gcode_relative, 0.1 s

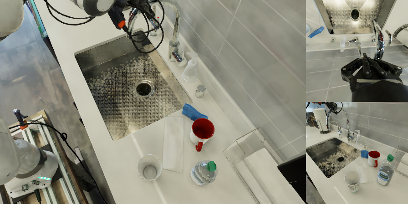R 647 148 349, 49 10 -86, 2 99 13, 0. Camera 314 -414 895, 24 40 -88, 86 -52 0

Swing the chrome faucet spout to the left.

G91 G1 X1.2 Y13.6 Z-0.2 A0.6 B0.3 C-0.1 S0.4
